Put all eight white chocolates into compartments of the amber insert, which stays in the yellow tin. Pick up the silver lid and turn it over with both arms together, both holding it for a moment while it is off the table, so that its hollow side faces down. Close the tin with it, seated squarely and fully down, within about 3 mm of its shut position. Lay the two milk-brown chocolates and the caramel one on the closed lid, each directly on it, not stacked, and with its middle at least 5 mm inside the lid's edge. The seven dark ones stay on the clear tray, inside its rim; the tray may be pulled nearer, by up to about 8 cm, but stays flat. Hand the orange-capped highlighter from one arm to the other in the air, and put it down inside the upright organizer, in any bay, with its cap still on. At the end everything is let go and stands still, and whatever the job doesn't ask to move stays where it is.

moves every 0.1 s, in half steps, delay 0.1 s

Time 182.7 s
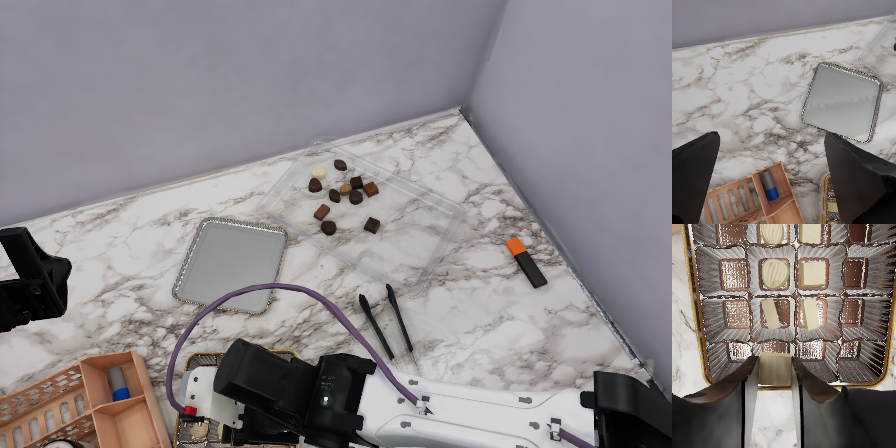C558 R476666275443582499500501600024 L416606310487543589599500515087

R504498495
R504498495
R504498495
R502496494
R501496496
R501496496
R503496499
R502496501
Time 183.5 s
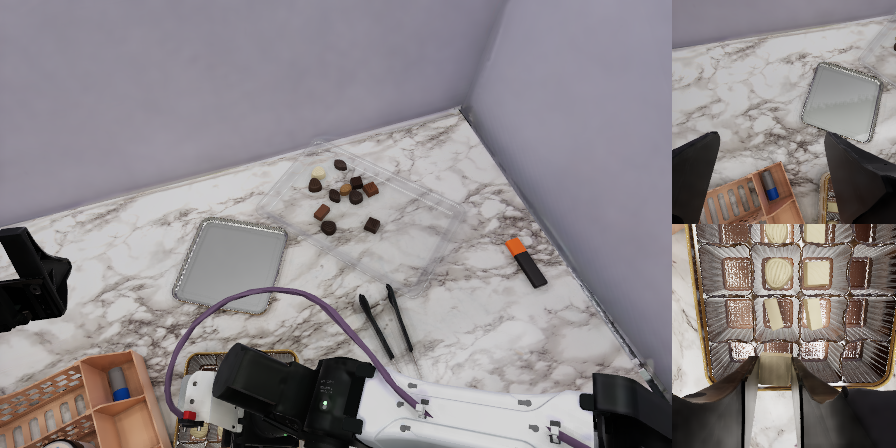C558 R476667274443582499499500600024 L416606310487543589599500515087

R502494501
R502494501
R502494501
R500494500
R500494500
R500494500
R500494500
R500494500
R499494502
R498494499
R500494500
R499496502
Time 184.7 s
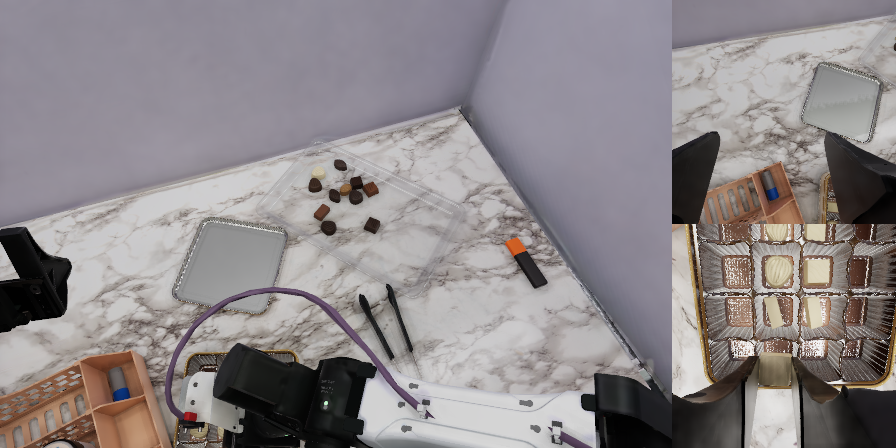C558 R477666274443582499499500600024 L416606310487543589599500515087

R500498500
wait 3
R501514503499498496490
R503526505498498493490
R503526505498498493490
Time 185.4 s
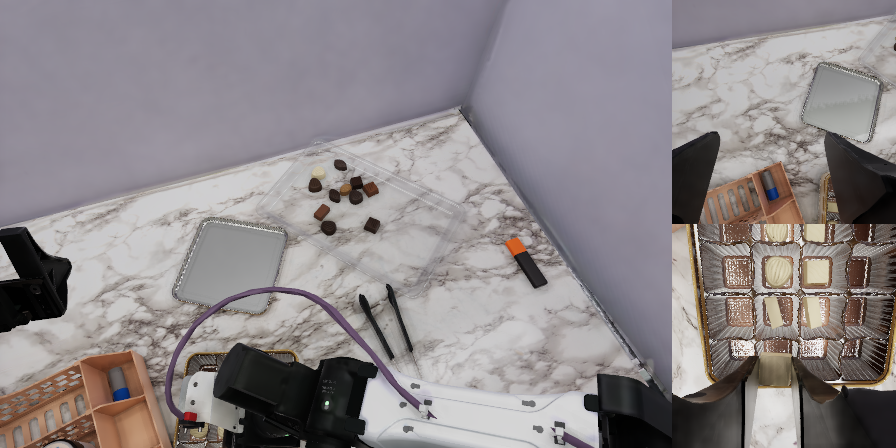C558 R477666274443582499499500600024 L416606310487543589599500515087

R502534507497500491490
R503542505497500489490
R503546505496500488490
R503550505496500488490
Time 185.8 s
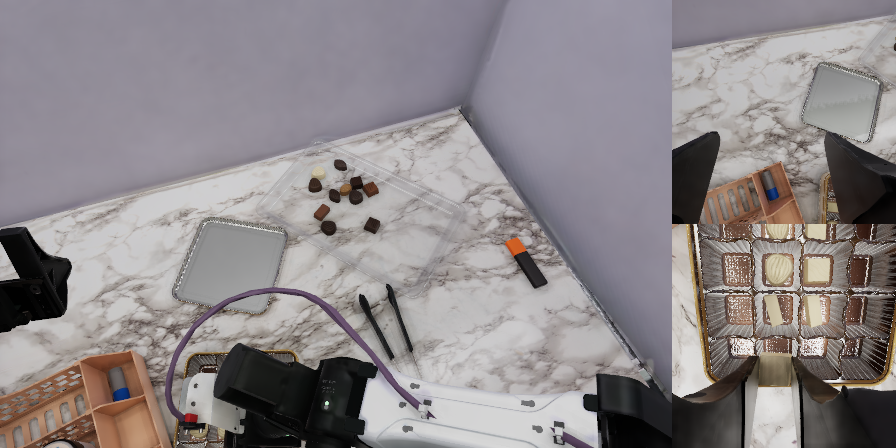C558 R477667274444583499498499600024 L416606310487543589599500515087

R503552505496500488490
R501544503496500488490
R503546503496500488490
R506546502496500488490
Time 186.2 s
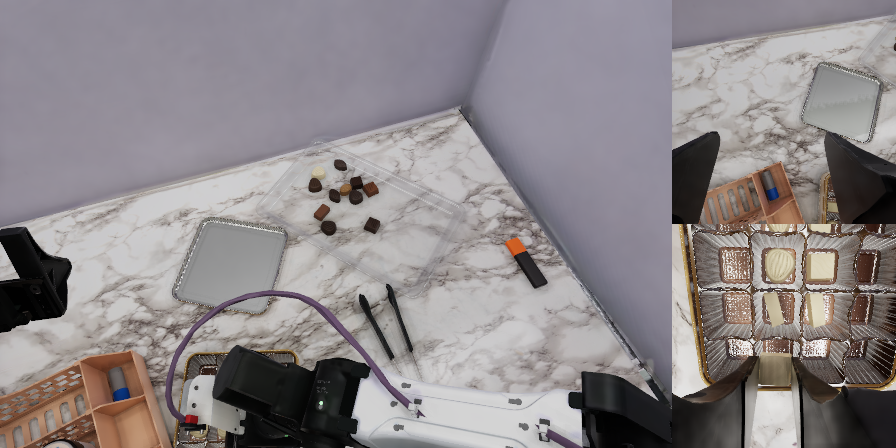C558 R477669274446584498497500600024 L416606310487543589599500515087

R503540503497500491490
R503536503497500491490
R503534503497500491490
R503534503497500491490
R503534503497500491490
R501534503496502492490
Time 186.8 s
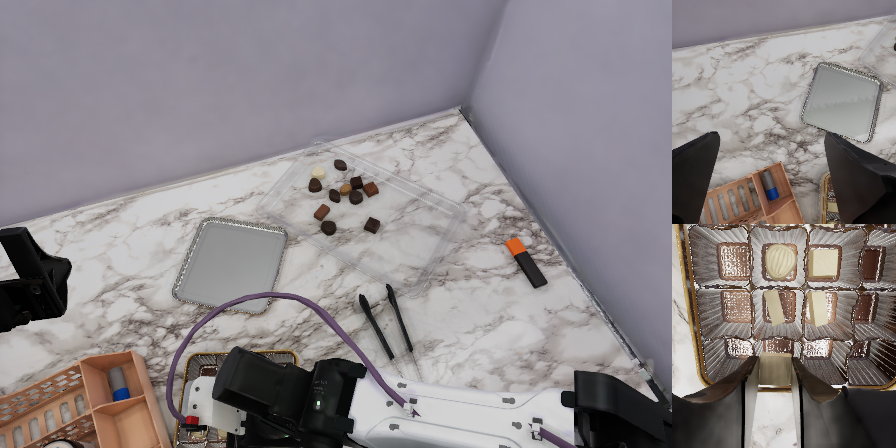C558 R478671274447585498497500600024 L416606310487543589599500515087

R501528503496502492490
R499514504
R497500503
R496492505
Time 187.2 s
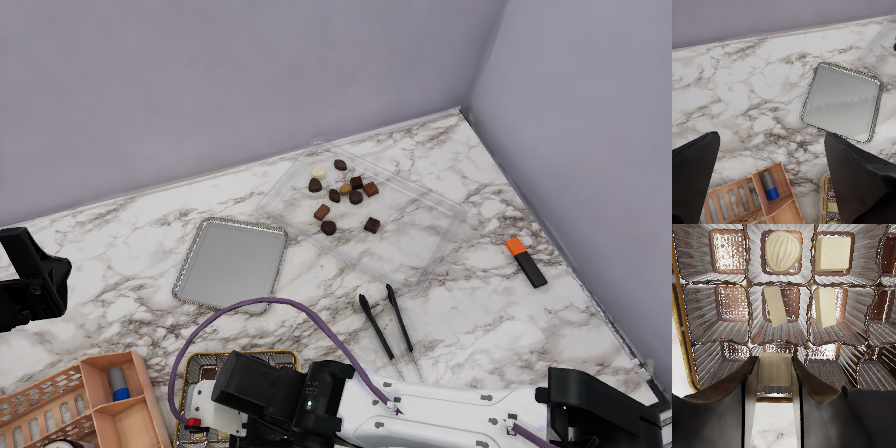C558 R479676274452587497497502600024 L416606310487543589599500515087

R494492504
R495492503
R496492501
R494492500
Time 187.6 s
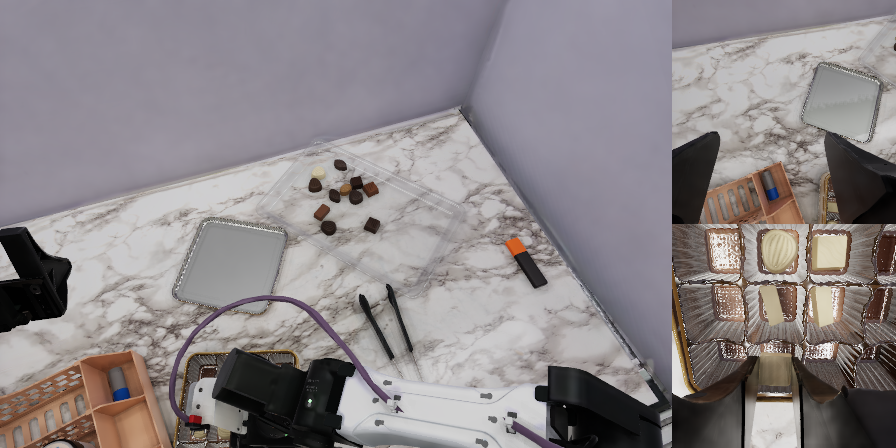C558 R479676275451587497497502600024 L416606310487543589599500515087

R496494499
R496494499
hold
hold
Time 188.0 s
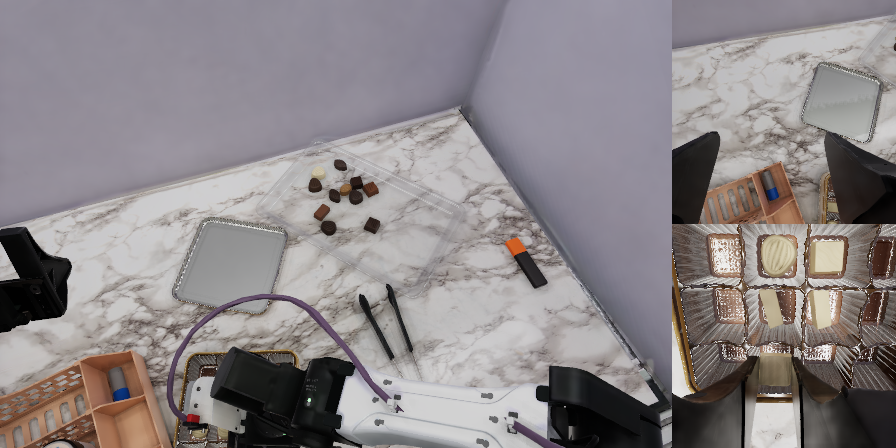C558 R478675275451587497497502600024 L416606310487543589599500515087

hold
R500500500499500502514
R500500500500500500505
hold
hold
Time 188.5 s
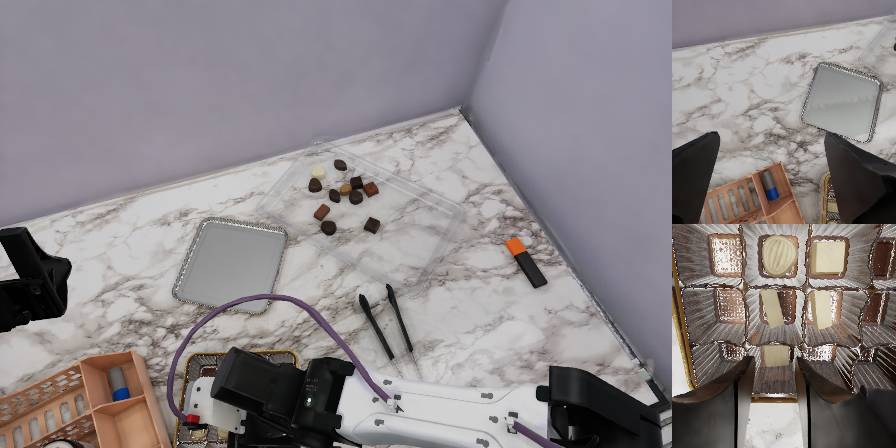C558 R478675275451587497497502600031 L416606310487543589599500515087

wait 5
R502472501502500507500
R502446501504500514500
R502416501506500521500
R502392501506500525500
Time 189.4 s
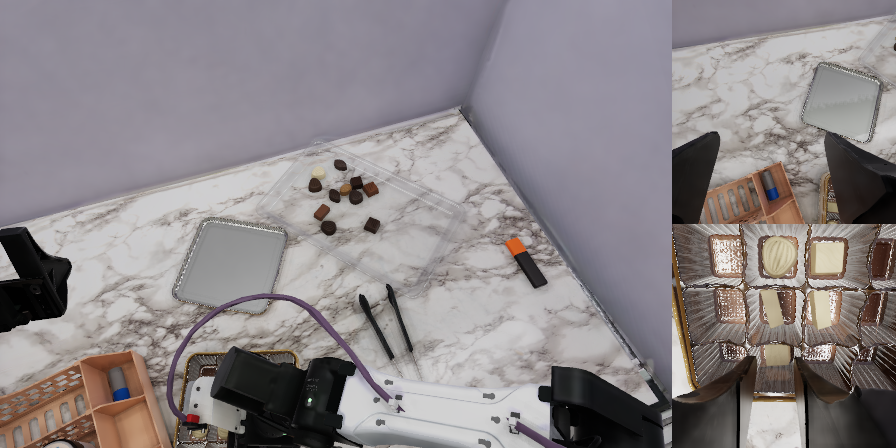C558 R478675275450587497497502600029 L416606310487543589599500515087

R498390518508506528500
R493404534506512525500
R484438562504520518500
R473460580503526516500
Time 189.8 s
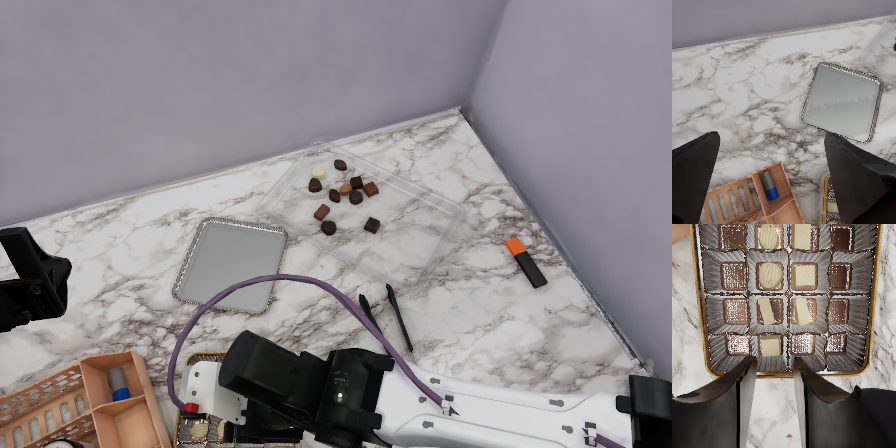C558 R477659278439579502500498600029 L416606310487543589599500515087

R470476591502530513500
R475494570501524509500
R474508571503524505500
R475510576503526505500
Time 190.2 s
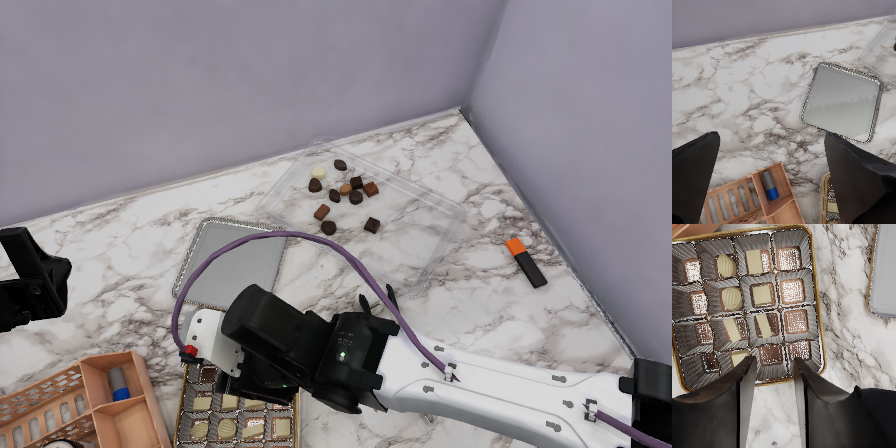C558 R474654289435575509512498599029 L416606310487543589599500515087

R469502593505530510500
R473498580505526510500
R477500583505526510500
R478498585506526508500
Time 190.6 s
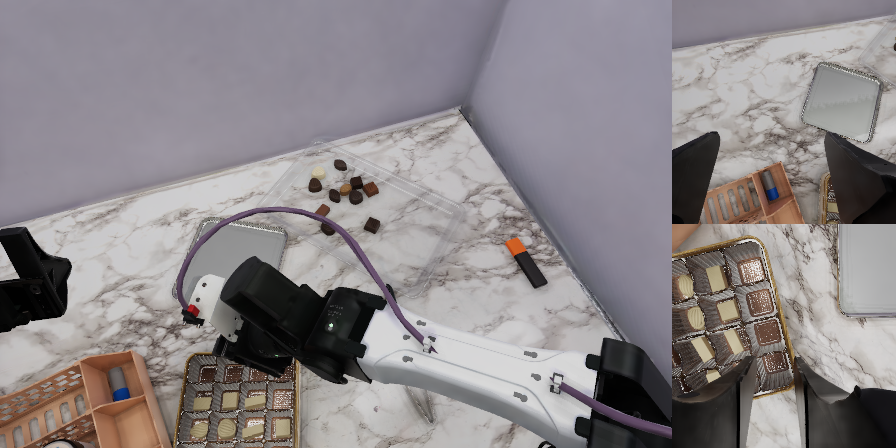C558 R472656300436575517524499597029 L416606310487543589599500515087

R473498599507528511500
R480500584508524509500
R486502586508526509500
R488502587506526508500
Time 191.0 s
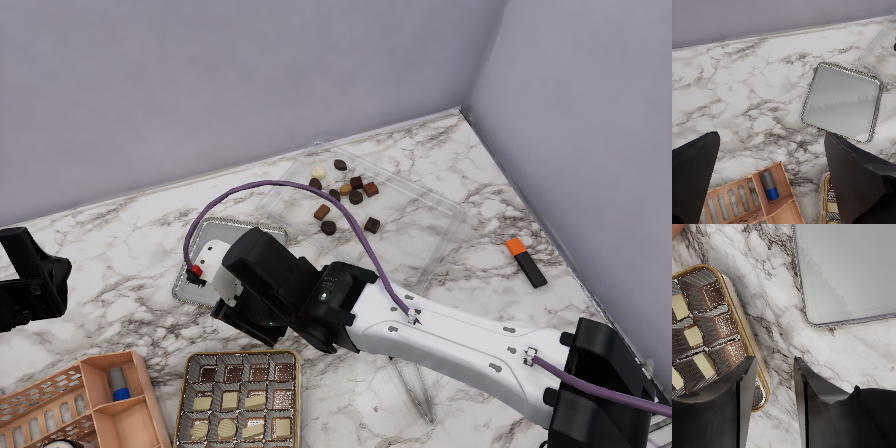C558 R470656311436573525535499594029 L416606310487543589599500515087

R485500601507528511500
R488500587508524509500
R494502587508526509500
R497502585508526507500
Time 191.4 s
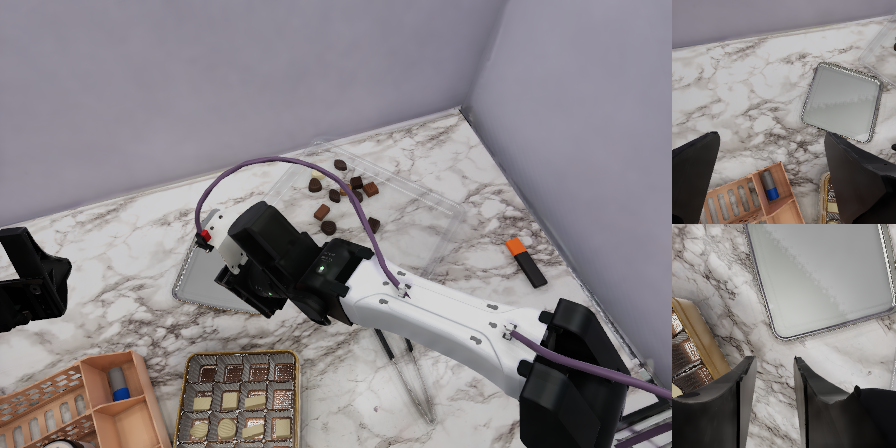C558 R470657323438571533545499589029 L416606310487543589599500515087

R494500599508528509500
R497502585508524507500
R504504588508526507500
R509506587508526507500
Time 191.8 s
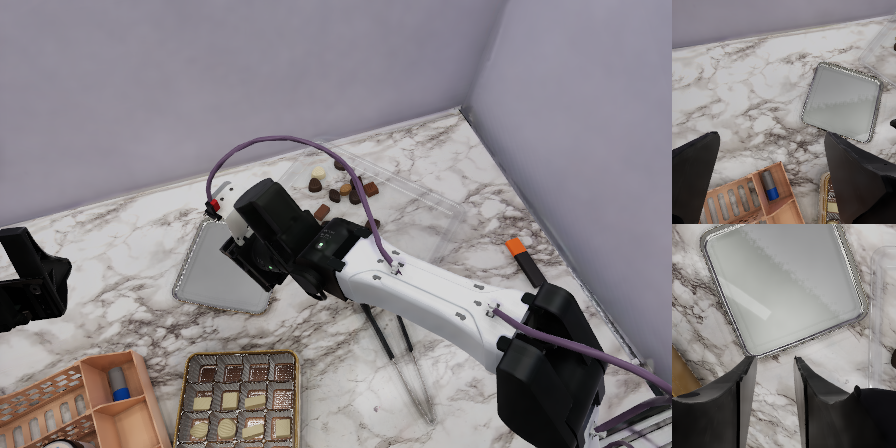C558 R470657335440569540555499584029 L416606310487543589599500515087

R507504599509528509500
R505502586508524509500
R511506588508524507500
R513506587508524507500
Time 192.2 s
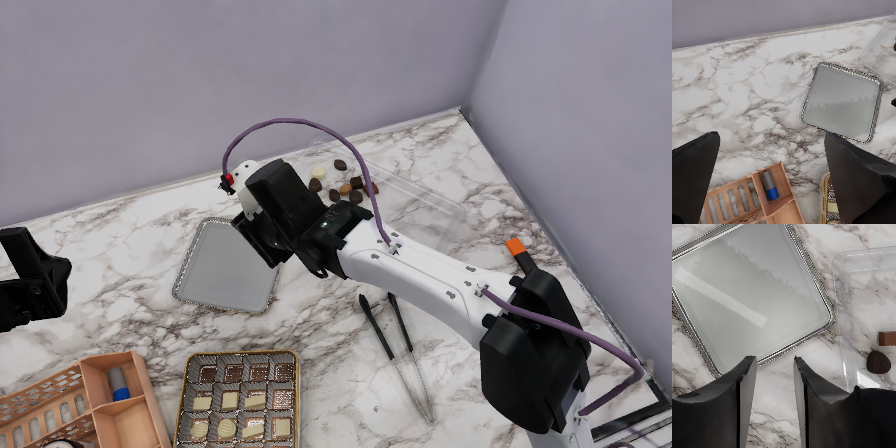C558 R472658347443567547564499577029 L416606310487543589599500515087

R514506597510526508500
R513506580508524507500
R520508585509524505500
R522508585509526505500
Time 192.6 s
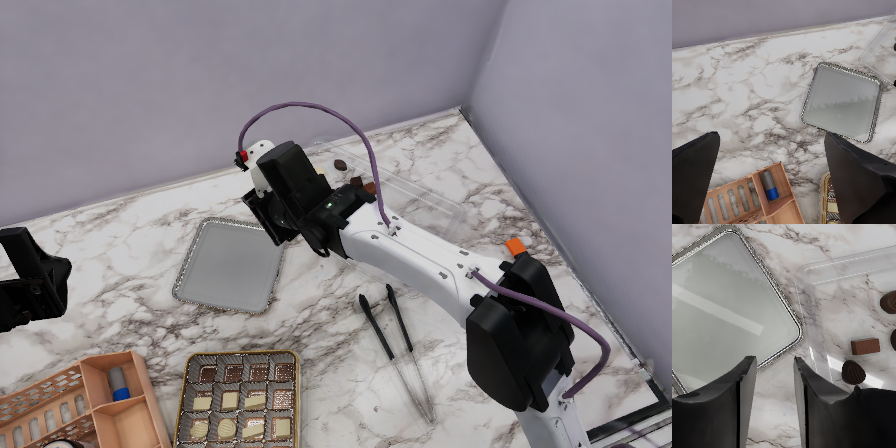C558 R475660358447566554571499570029 L416606310487543589599500515087

R523506596510526508500
R522506579509524505500
R530510580509524505500
R532508582509524505500
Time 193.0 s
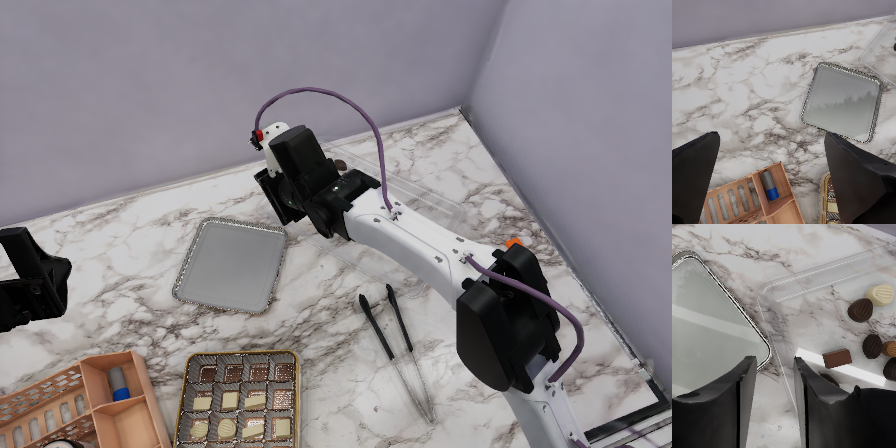C558 R478660368451563560577500564029 L416606310487543589599500515087

R530508592510526508500
R527506578509522505500
R535512577507524504500
R540512577508524503500
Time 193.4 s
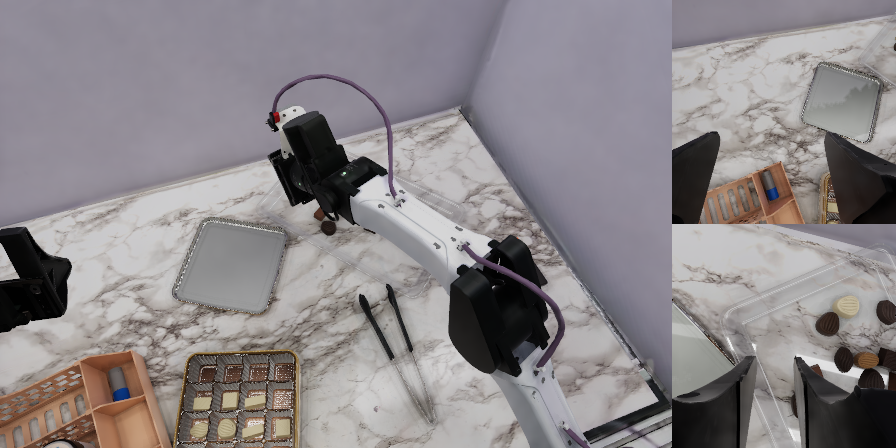C558 R483661379456561566583500556029 L416606310487543589599500515087

R542512584508526503500
R537514567506524502500
R540532564502522501500
R537544553501520498500
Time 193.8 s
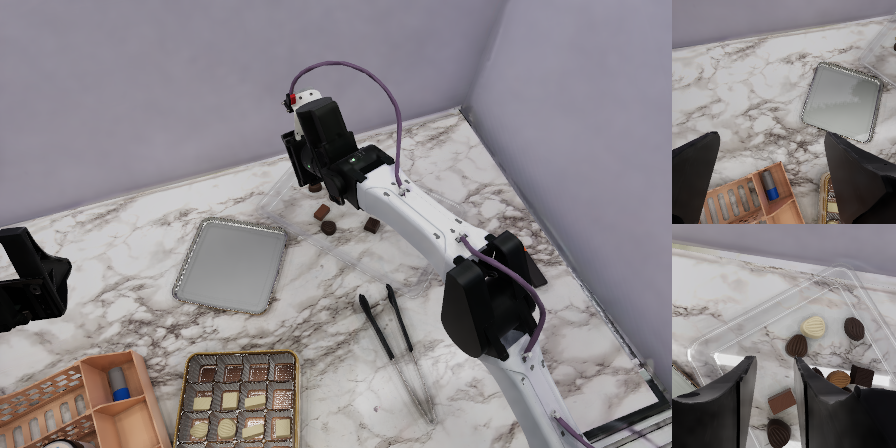C558 R489661392461557572588501547029 L416606310487543589599500515087

R531546553503518499500
R531546546501516498500
R524544535501514498500
R515538526501510498500
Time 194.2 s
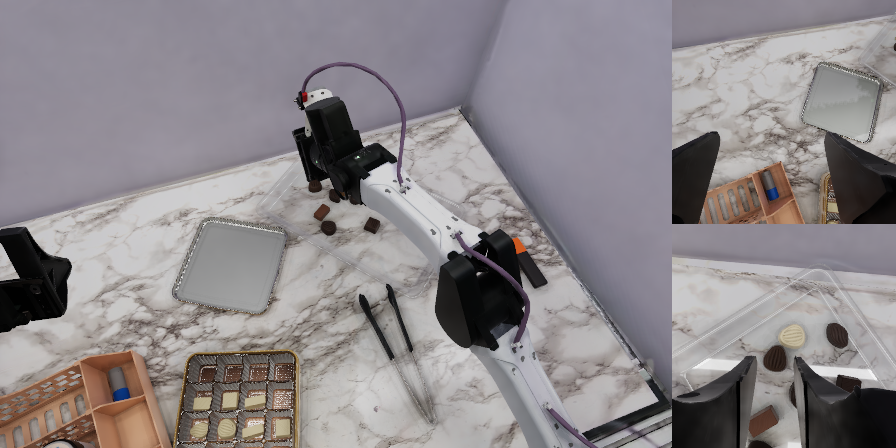C558 R492667398465557575591501541029 L416606310487543589599500515087

R507534517503508499500
R502532513503506499500
R502530513503506499500
R503530516503506499500
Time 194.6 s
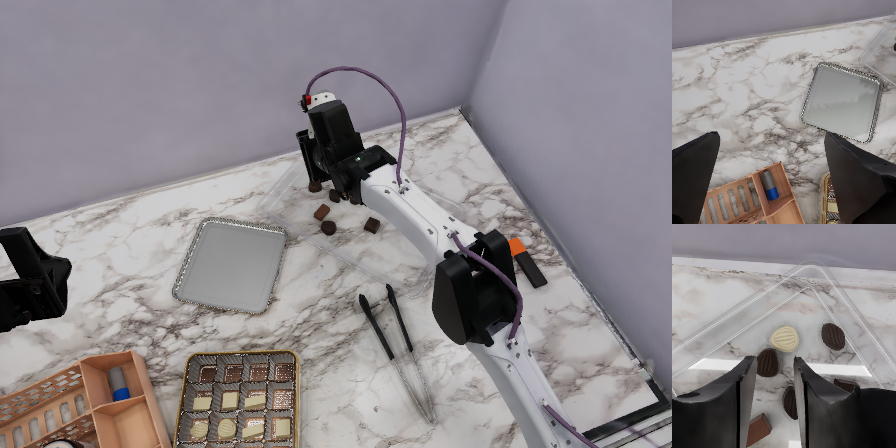C558 R494671400467558575592501540029 L416606310487543589599500515087

R503530518504506499500
R503526518504506499500
R503516516506506500500
R503508518508506501500
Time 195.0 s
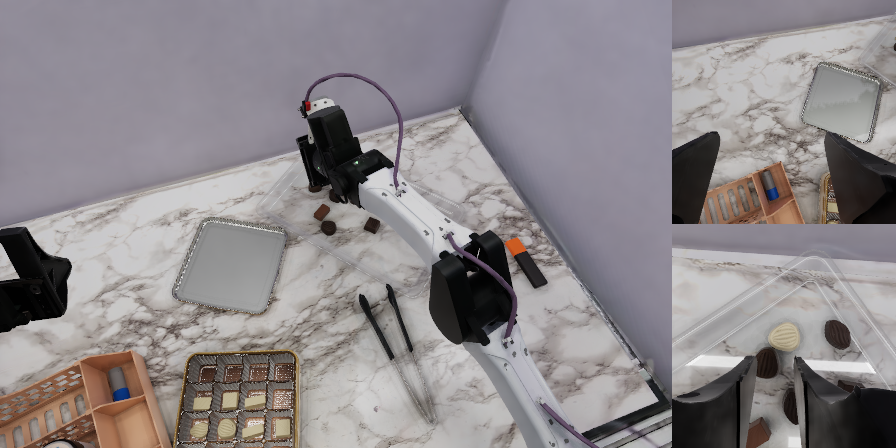C558 R493675400467559574592501540029 L416606310487543589599500515087

R503504518508506501500
R503504516506506500500
R504506514506506500500
R504506514506506500500
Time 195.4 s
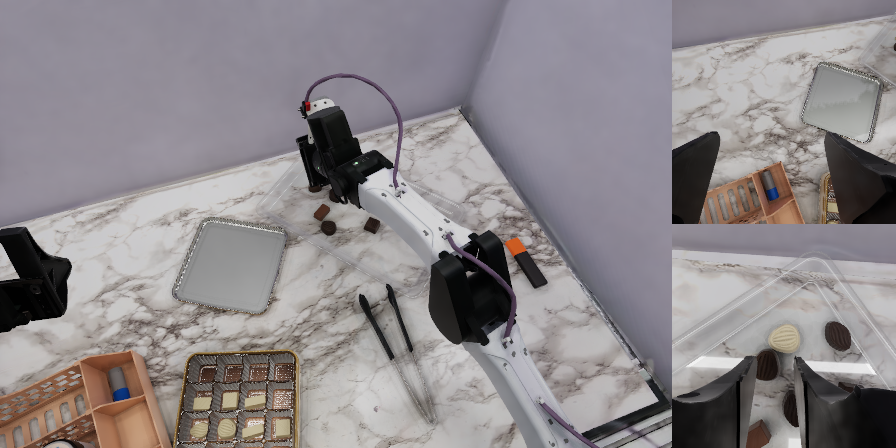C558 R493675400467559574592501540029 L416606310487543589599500515087

R504506512504506499500
R504508508
R503510505
hold
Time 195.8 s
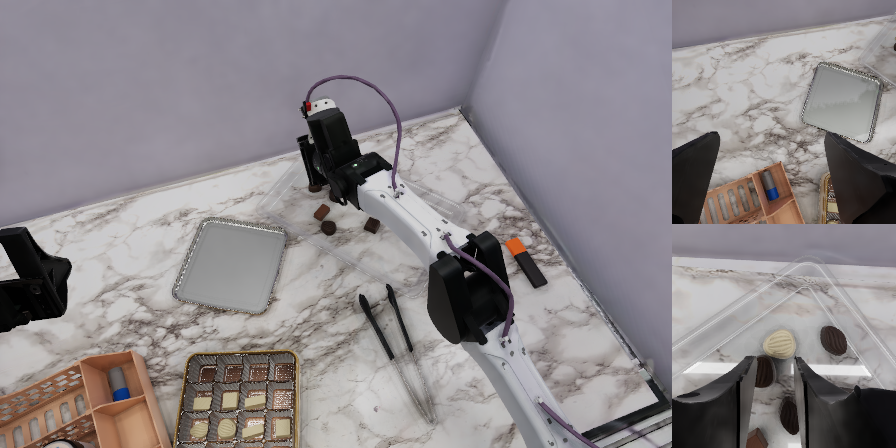C558 R494676402470557576593499538029 L416606310487543589599500515087

R497492501
R497486501
R498488499
R498490499
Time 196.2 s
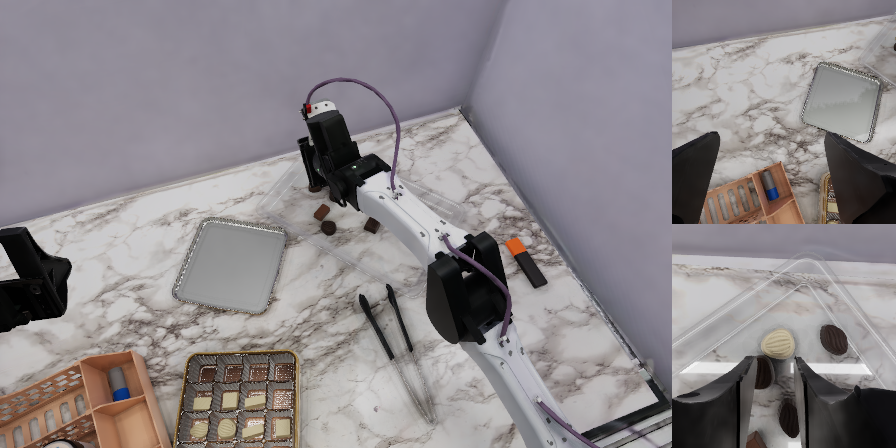C558 R494677402470558576593499537029 L416606310487543589599500515087

R498492499
R498492499
R498492499
R501498498
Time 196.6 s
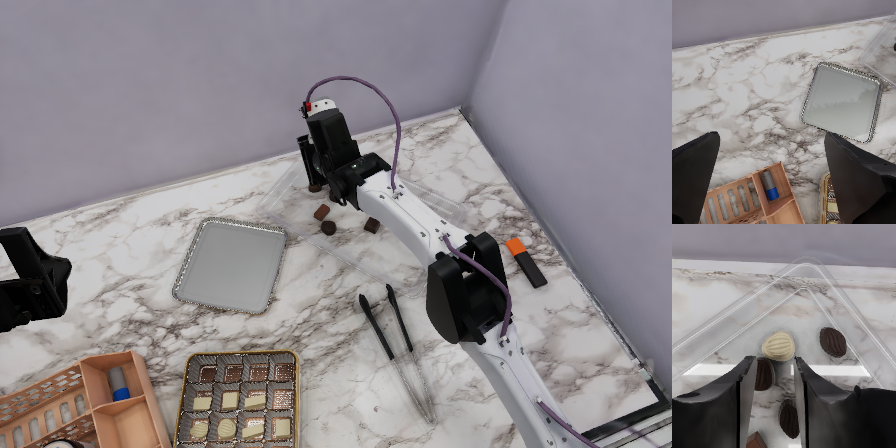C558 R494676402470557577593499537029 L416606310487543589599500515087

R501504496
R501504496
R501504496
R501504496
R501504496
R501504496
R501504496
R501504496
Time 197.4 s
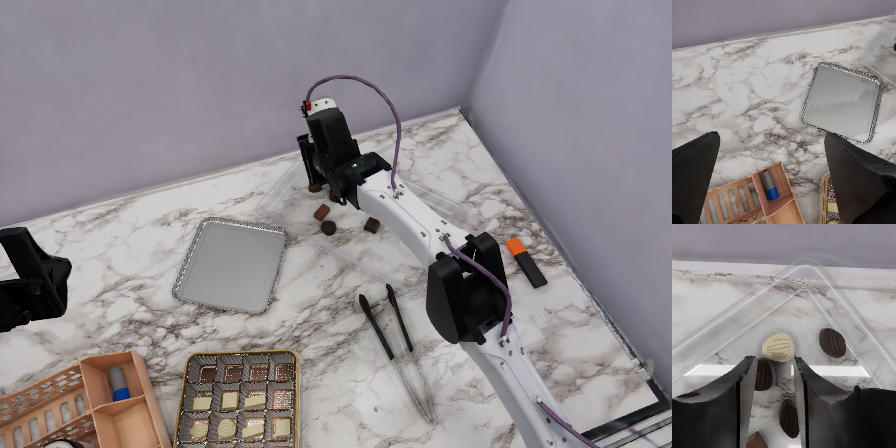C558 R494675402470557577593500537029 L416606310487543589599500515087

R497514503501502503514
R497524509503504503514
R496530513507504504511
R495528515507504504500
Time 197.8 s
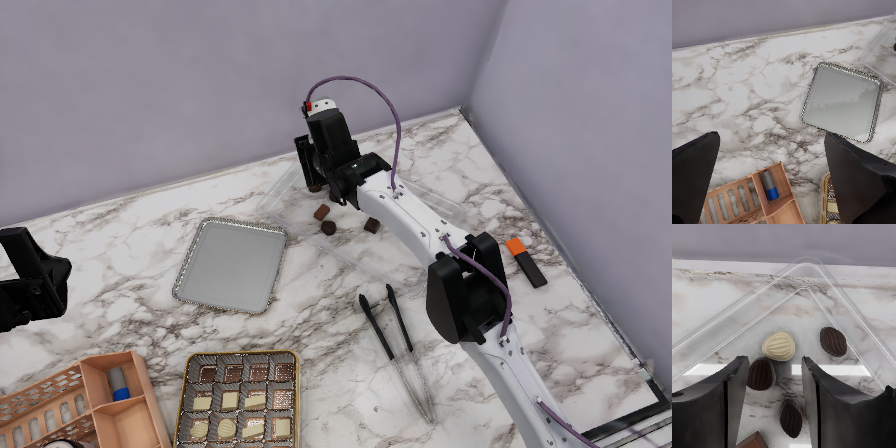C558 R494676402470556577593500537042 L416606310487543589599500515087

R497536516505504504500
R497532516508506503500
R496534518508506503500
R498536518508506503500
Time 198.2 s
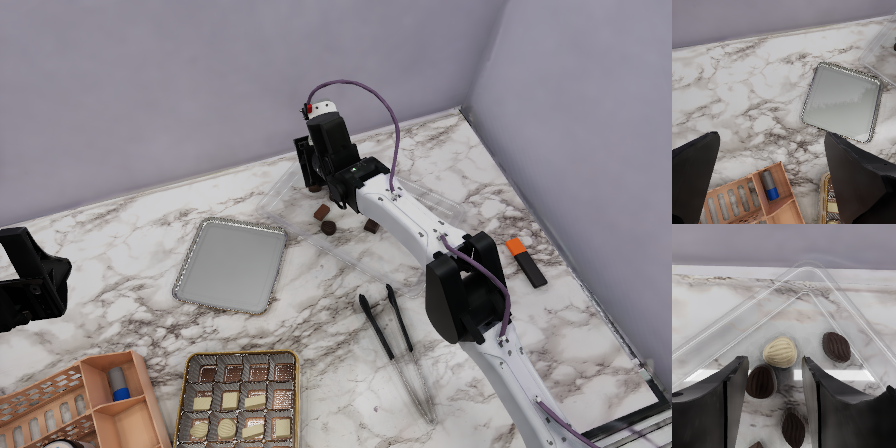C558 R493677404469554578593501536042 L416606310487543589599500515087

R499542516506506502500
R499542515506504502500
R500536513
R501528511
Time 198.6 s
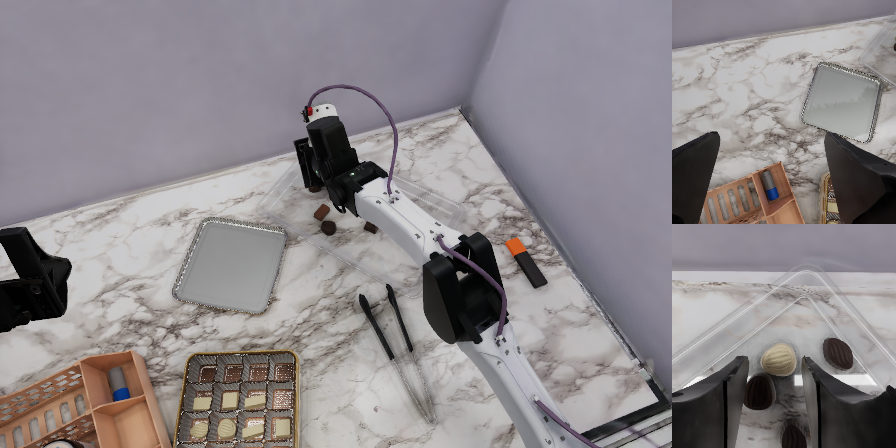C558 R493679405470552580594501535042 L416606310487543589599500515087

R501526509
R502530507
R504530506
R504530506
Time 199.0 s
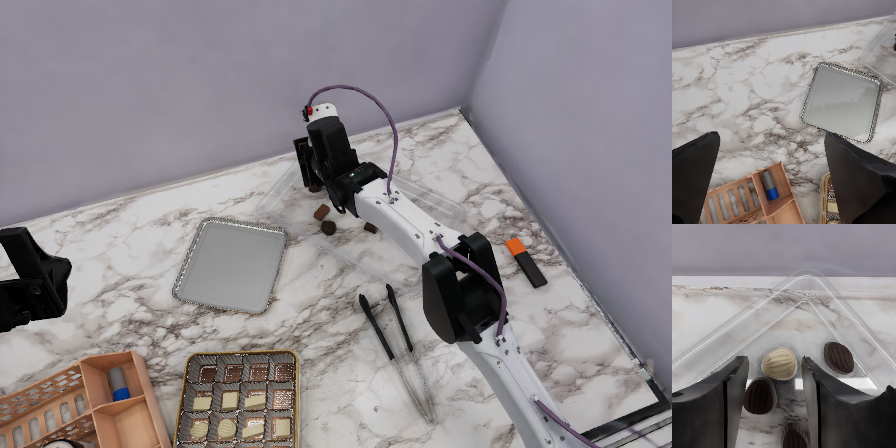C558 R492679406469551581594502535042 L416606310487543589599500515087

R505528504
R504522501
R504512501
hold
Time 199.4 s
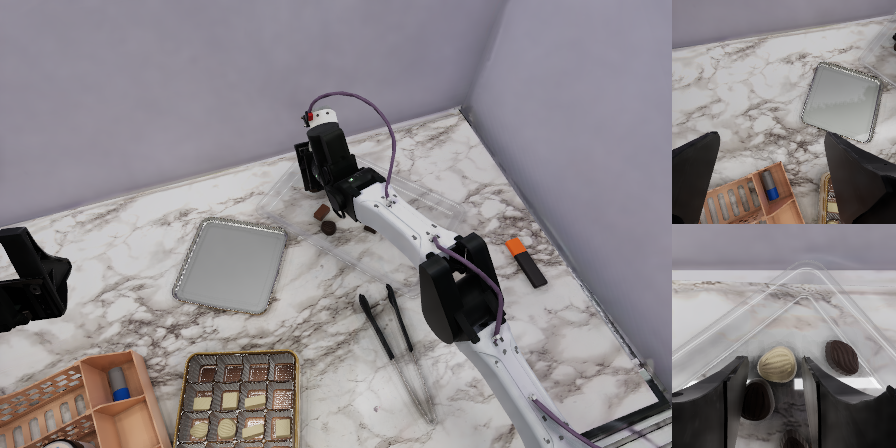C558 R493683406471551581594501534042 L416606310487543589599500515087

R501494503
R499494502
R500494500
R498494499
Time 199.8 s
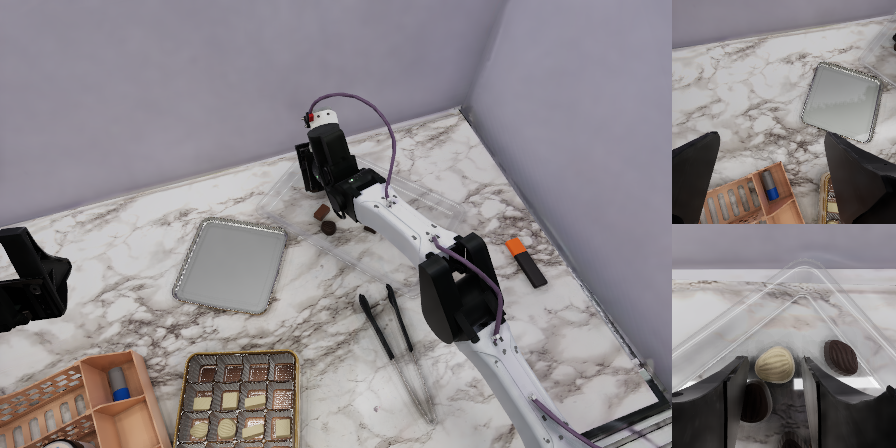C558 R493683406471551581594501533042 L416606310487543589599500515087

R498496499
R498496499
R498496499
R498496499
R498496499
R498496499
R498496499
R500496500
R498496499
hold
R498496499
R498496499500500500474
R500496500500500500474
R498496499500500500481
R500496500500500500487
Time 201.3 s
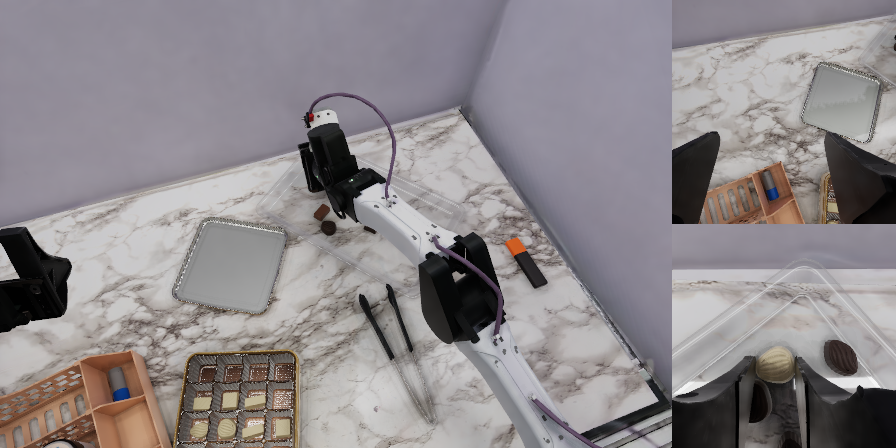C558 R493683406471551581594501533030 L416606310487543589599500515087

R500496500500500500487
R500496500500500500487
R500496500
R500496500
R500496500
R499496502
R497496501
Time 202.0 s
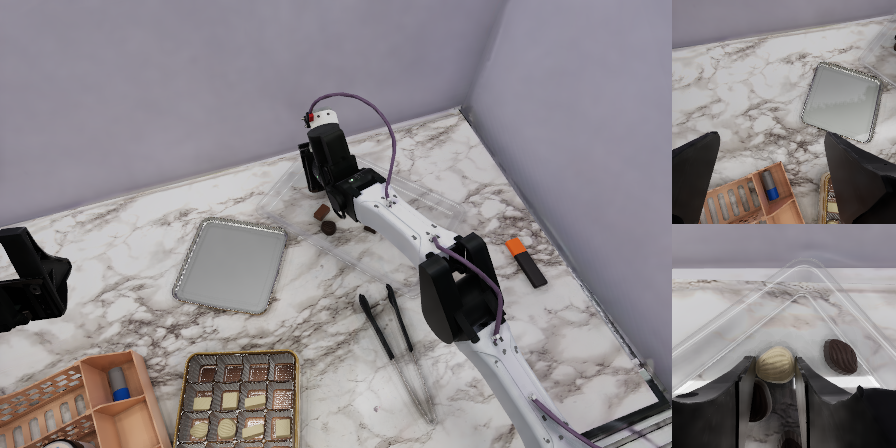C558 R493683406471551581594501533030 L416606310487543589599500515087

hold
hold
R501508498
R501510498
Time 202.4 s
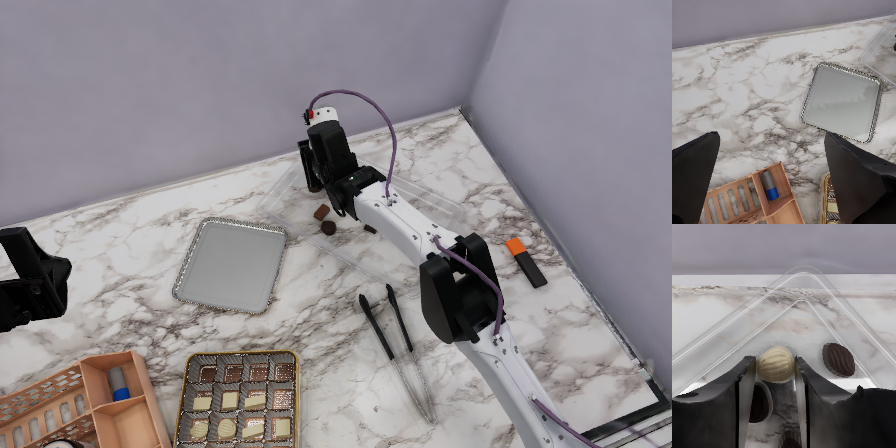C558 R493682407471550581594501533030 L416606310487543589599500515087

R501510498
R501510498
R501510498
R501508498
R501508498
R501508498
R501508498
R501508498
R501508498
R501508498
R501508498
R501508498
R501506498
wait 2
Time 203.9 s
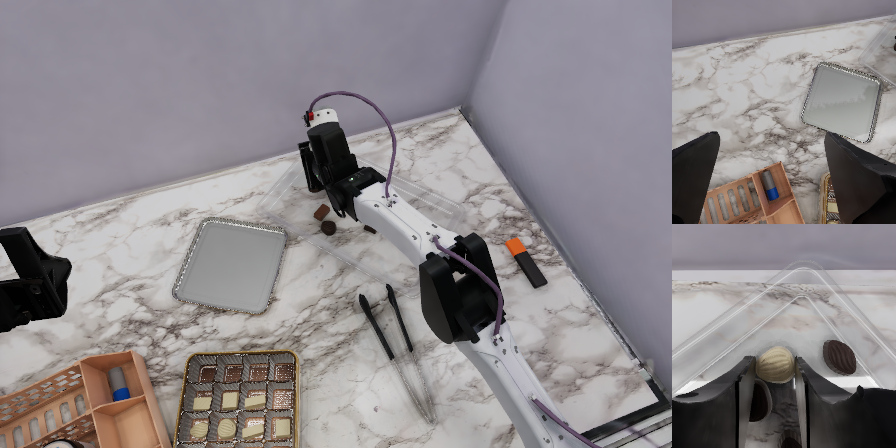C558 R493683406471551581594501533030 L416606310487543589599500515087

R499494502
R497496501
R500466500
R501438496503500503490
R498410487503498503490
R496382475505496504490
R487376449502488501490
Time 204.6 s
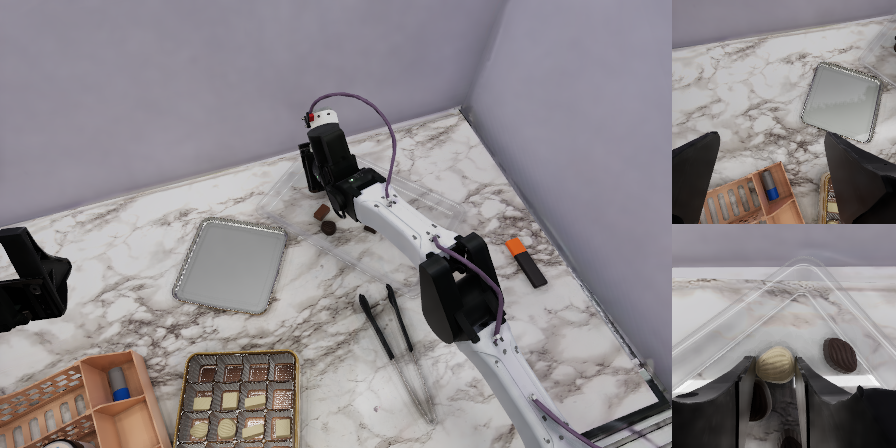C558 R494683406471552580594501533030 L416606310487543589599500515087

R480368432503480499490
R469370422504474499490
R456384410504468499490
R452402404503464499490
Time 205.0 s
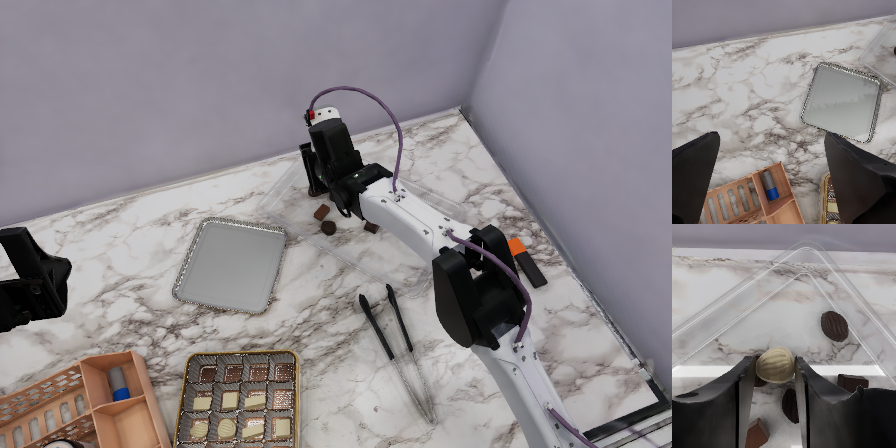C558 R494676397470556577593500537030 L416606310487543589599500515087

R453414402503462497490
R463418429504468499490
R467416428506468500490
R470414425506466500490
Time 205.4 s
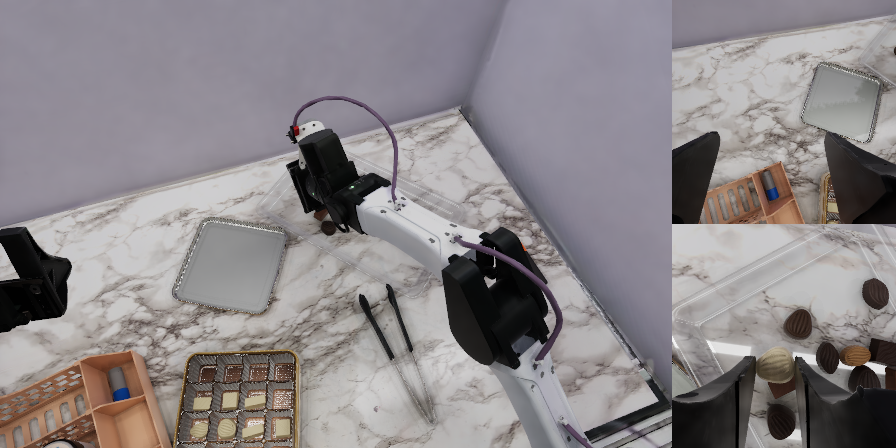C558 R490673383462561569587499549030 L416606310487543589599500515087

R474416407503464497490
R472414425506468500490
R472414421504466499490
R477422412503464497490
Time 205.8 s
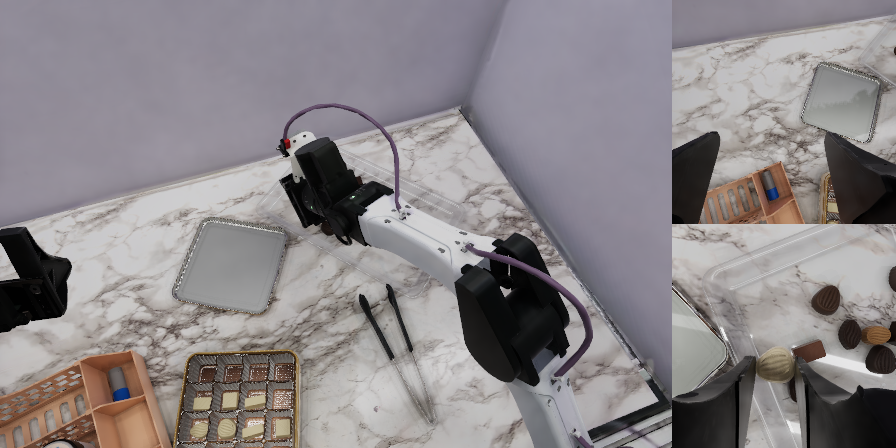C558 R487670373456563563581498558030 L416606310487543589599500515087

R486432398500462494490
R487438413500466494490
R486434411499464496490
R487436407499464496490
